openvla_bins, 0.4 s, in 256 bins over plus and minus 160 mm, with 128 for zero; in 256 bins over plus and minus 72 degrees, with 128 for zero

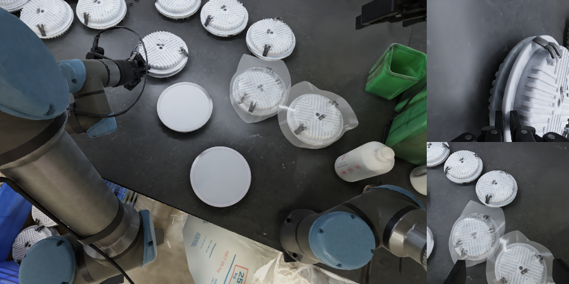R 303 -217 426, -11 -19 98, 99 -9 9, 87. L -238 -255 826, 33 -34 88, 38 -80 -45, 11. Camera 757, 4 -32 -95

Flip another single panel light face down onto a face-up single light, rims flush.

128 128 128 128 128 128 255 125 133 124 128 128 128 69
